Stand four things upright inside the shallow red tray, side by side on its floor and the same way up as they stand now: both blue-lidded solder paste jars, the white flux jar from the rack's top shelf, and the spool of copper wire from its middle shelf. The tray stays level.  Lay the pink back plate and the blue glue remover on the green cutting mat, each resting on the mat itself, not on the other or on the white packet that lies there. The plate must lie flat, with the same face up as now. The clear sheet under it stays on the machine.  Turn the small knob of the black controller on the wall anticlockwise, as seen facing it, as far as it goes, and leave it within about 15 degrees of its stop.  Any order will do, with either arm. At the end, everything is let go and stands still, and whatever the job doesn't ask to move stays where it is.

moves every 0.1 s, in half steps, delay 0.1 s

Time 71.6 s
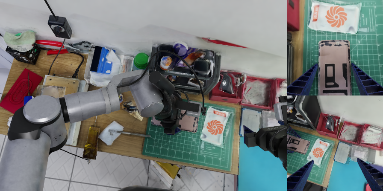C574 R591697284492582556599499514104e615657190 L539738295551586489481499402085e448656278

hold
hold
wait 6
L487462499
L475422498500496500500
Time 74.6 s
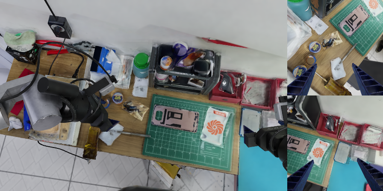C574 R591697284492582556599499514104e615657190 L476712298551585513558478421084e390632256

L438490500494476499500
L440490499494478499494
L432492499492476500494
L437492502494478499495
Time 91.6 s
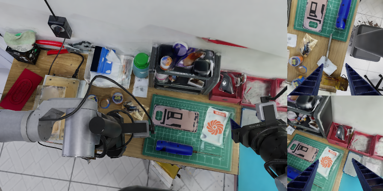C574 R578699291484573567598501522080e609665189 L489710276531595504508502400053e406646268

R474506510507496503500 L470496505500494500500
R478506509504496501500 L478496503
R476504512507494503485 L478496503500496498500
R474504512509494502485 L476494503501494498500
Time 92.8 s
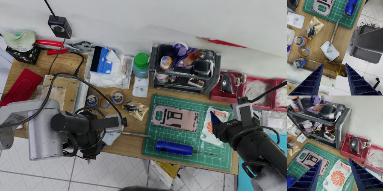C574 R563702298474561575595502531062e601673187 L474708278532594508520502402053e391636256

R474508512509496502491 L472494504500494498500
R474508512507496503500 L470494505500494500500
R474508510507496503500 L470494505502492500500
R474506512509496502500 L472496502500494498500
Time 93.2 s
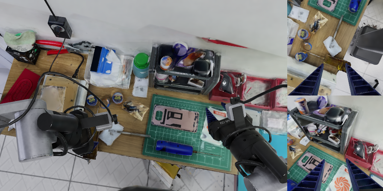C574 R558703300471556578594502534051e598676187 L468707279533594510525502403053e386630251

R472508511507496503500 L472496502500494498500e483476473
R479508509505496503500 L475496508500494500500e489482478
R480506511507496503489 L477496505500494500500
R478508513507496503489 L473494506501494498500
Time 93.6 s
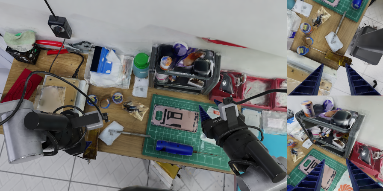C574 R553704303468551580593502537049e595678187 L463707279533594511529501404053e383625246

R475508514507496503493 L470496505501494498500
R475506516507496503500 L470496505500492500500
R475508514507496503500 L470496505500492500500
R476508514507496503500 L471494507500494500500
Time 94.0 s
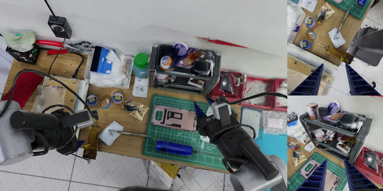C574 R548706306464546581592502539040e593680188 L457706280534593513533501406053e382616241

R475508514507496503500 L469496507500494500500
R480506511506496501500 L475496508502494500500
R482506512504498501500 L475496506500494500505
R482508519505498503500 L472496502500494498505
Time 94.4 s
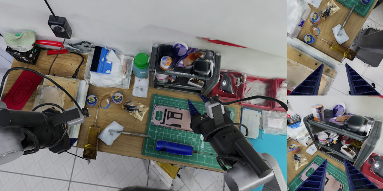C574 R544707309462542582591501542040e590682189 L451705281534593515537501407055e383606237

R478508520507496503500 L468496505500492500500
R479510517507496503500 L466498506500492500500
R477508518505496503500 L469498507500492498500
R478508520504496501500 L466498506500492500500
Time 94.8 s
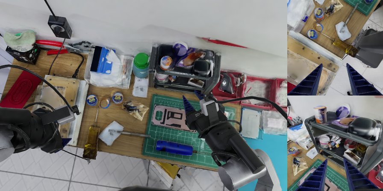C574 R540709312459538583590500544040e589683191 L446704282535592517541501409057e385599235

R478508520506496501500 L468496505500492500500
R483508514 L474496504
R491504506 L473498506502494500500
R497500503 L471496509502494500500
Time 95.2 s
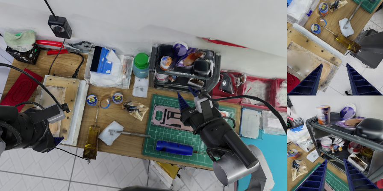C574 R536710315457535583589500546040e587685194 L440703282535592519545501411057e387592233

L468496505500492500500
L469494509502492500500
L469494507502492500500
L469494507500492500500
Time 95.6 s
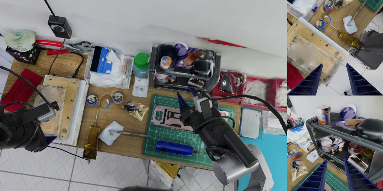C574 R536710315457535583589500546040e587685194 L435702283535592520550501413057e388589231

L469496507500494500500
L473496508502494500500
L475496506500494500500
L477496507500494500500
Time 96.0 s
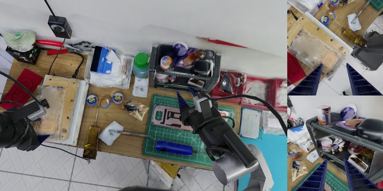C574 R536710315457535583589500546040e587685194 L429702284534591522553500415057e389588229

L479496505
L481496505502496500500
L482496504
L483496506500496498500
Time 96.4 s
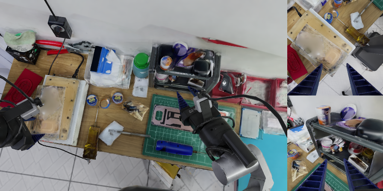C574 R536710315457535583589500546040e587685194 L426701284534591523555500417057e389587227

L485496506
L487498505500496500500
L488498503
L488496503
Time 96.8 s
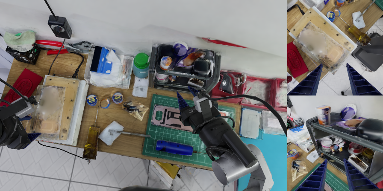C574 R536710315457535583589500546040e587685194 L424701285534591523557500418057e388587226

L491496504502498500500e493508487
L491498504e491510488
L493498504500498500500
L490498502
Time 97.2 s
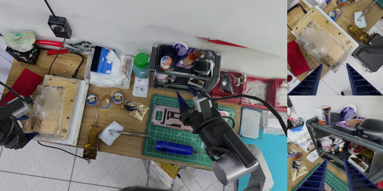C574 R536710315457535583589500546040e587685194 L422700285534591524558500419057e387588224

L492498502500498500500
L490498502
L491496504
L491496504500498500500e493510487
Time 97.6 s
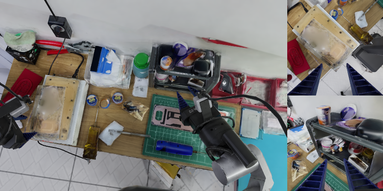C574 R536710315457535583589500546040e587685194 L421700285534591524559500419057e387589224

L490498502e492510485
L493498504502498500500
L495498503
L497498503
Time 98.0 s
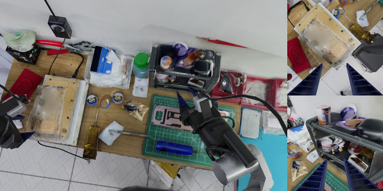C574 R536710315457535583589500546040e587685195 L419700285534591525560500420057e386590222

hold
hold
L499498504
L499498502
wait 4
R496504509
R490508521
R487510525
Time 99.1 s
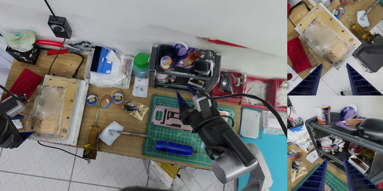C574 R535711317457535583589500546040e586685196 L419700286534591525560500420057e386590222

R487510524
R489510523
R488510521
R490508519
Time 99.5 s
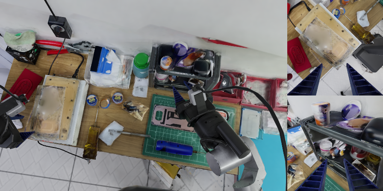C574 R533713322457535583589500546040e584687200 L419700286534591525560500420057e386590222

R494504512
R494504512
R493504514
R493504514
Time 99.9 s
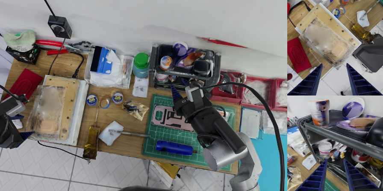C574 R531715325457535583589500546040e582687203 L419700286534591525560500420057e386590222

R495504513
R494504512
R494502512
R496502509
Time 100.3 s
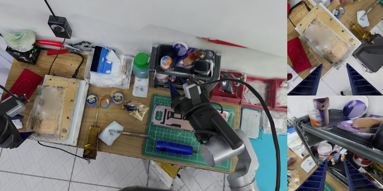C574 R530715327457535583589500546040e581688206 L419700286534591525560500420057e386590222

R497502505
R497502505
R497500507
R498500509
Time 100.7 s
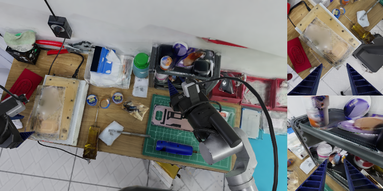C574 R529716328457535583589500546040e580688207 L419700286534591525560500420057e386590222

R497500507
R496502507
R496502507
R499500504
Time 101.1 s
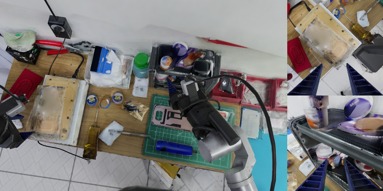C574 R529716329457535583589500546040e580688208 L419700286534591525560500420057e386590222

hold
R500498500502500501494
R500498500502500501494
R502502500500500500488
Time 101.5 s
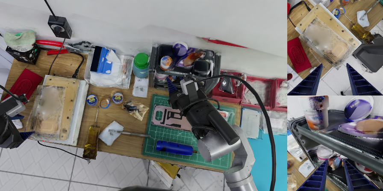C574 R529716330457534584589499546035e580688208 L419700286534591525560500420057e386590222

R502500500500500500488
R502500500500500500488
R500500500500500500488
R500500500500500500494
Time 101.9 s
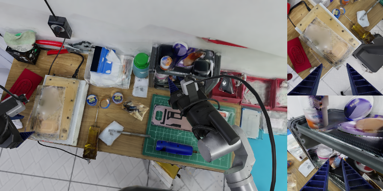C574 R529716330457535584589499546029e580688208 L419700286534591525560500420057e386590222

R500500500500500500494
R500492500500500500494
R500482500500500500504
R500484502
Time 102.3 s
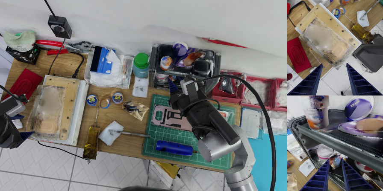C574 R529715330457535583589500546029e580688208 L419700286534591525560500420057e386590222

R500494502
hold
hold
R506498490
R512498481
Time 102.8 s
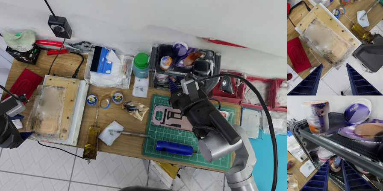C574 R529714329457535583589499546029e580688207 L419700286534591525560500420057e386590222

R517498476
R515496474
R515496474
R515498474
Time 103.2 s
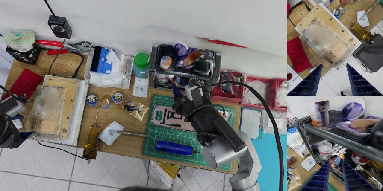C574 R532714324457535583589499546029e583687203 L419700286534591525560500420057e386590222

R515498476
R513498476
R515498478
R520498479500502502500
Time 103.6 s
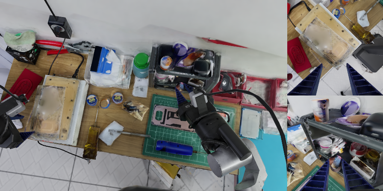C574 R535714319457535583589500546029e586686197 L419700286534591525560500420057e386590222

R522498480
R522498480500504500500
R522498480
R520498481
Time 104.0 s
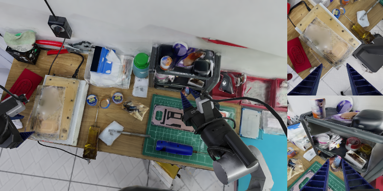C574 R539714315459535584590500544029e588684193 L419700286534591525560500420057e386590222

R522498480500502500500
R517498486
R518500490500504500500
R525498494500508500500
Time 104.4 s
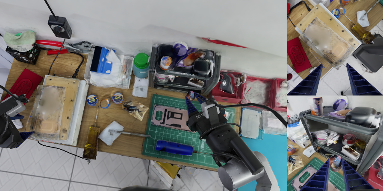C574 R543714312460535585590500543029e590682189 L419700286534591525560500420057e386590222

R529500493500508500500
R529500493500506502500
R529502493500506500500
R529502493500508500500
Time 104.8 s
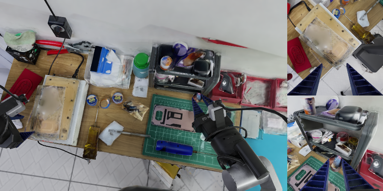C574 R549714311464535587592500538029e590681186 L419700286534591525560500420057e386590222

R529502491500508500500
R525500494500506500500
R525500494502506500500
R530500495502508500500
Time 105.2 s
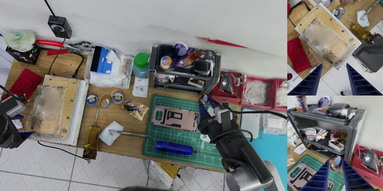C574 R555714309469534589594500533029e590681182 L419700286534591525560500420057e386590222

R531504493500508500500
R530500495500508502500
R527500494500506502500
R529502493500506500500
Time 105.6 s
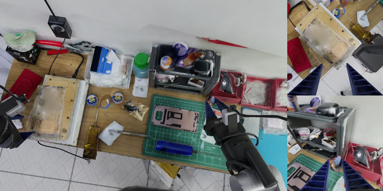C574 R560715308473534590596500529029e590680180 L419700286534591525560500420057e386590222

R531504493500508500500
R530502495500508500500
R528504496500506500500
R528504498500506500500
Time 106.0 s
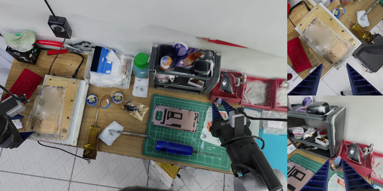C574 R566715307477534591597500524029e590679178 L419700286534591525560500420057e386590222

R530506497498506500500
R530504497500506500500
R532502495500506500500
R532504495500506500500
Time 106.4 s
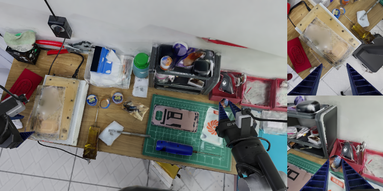C574 R572716306481535592598500520029e591678176 L419700286534591525560500420057e386590222

R532504497500506500500
R528506496500506500500
R528504498500506500500
R529506500500506502500
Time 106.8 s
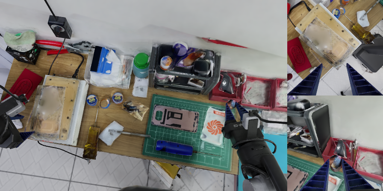C574 R578717306485534593599499517029e592677175 L419700286534591525560500420057e386590222

R531504499
R530506497498504500500
R531506499500506500500
R531506499500506500500
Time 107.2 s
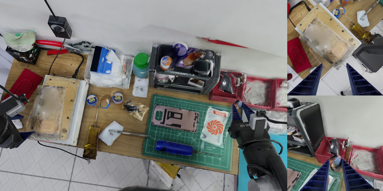C574 R584718306488534593599500513029e594675175 L419700286534591525560500420057e386590222

R530506497
R528504498500504500500
R516504498
R514504499500504500500
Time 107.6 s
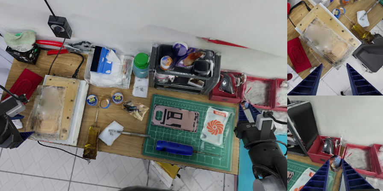C574 R589719305490535593599499511029e595674175 L419700286534591525560500420057e386590222

R518504500
R523504501500504500500
R520504499
R516502500500504502500
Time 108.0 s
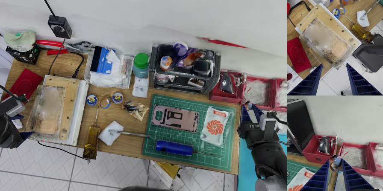C574 R593720305492534594600499508029e596673176 L419700286534591525560500420057e386590222

R515502501
R513502501
R513500501
R510502500500502500500
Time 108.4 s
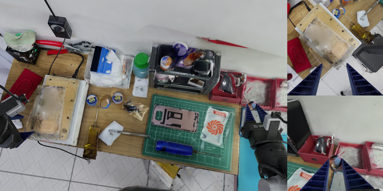C574 R596720305493534594600500507029e597673176 L419700286534591525560500420057e386590222

R508502500
R508502500
R508500500
R506500501500502500500
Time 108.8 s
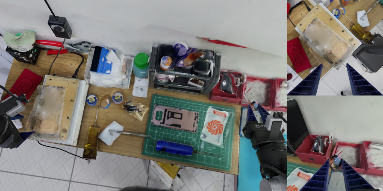C574 R598721305494534594600499506029e598672176 L419700286534591525560500420057e386590222

R506502501
R508502500
R509500502
R506500501500502502500
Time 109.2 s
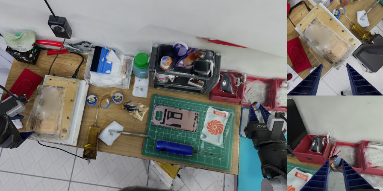C574 R599721305495535594600499505029e598672176 L419700286534591525560500420057e386590222

R506500501
R508502500
R508502500
R506502501
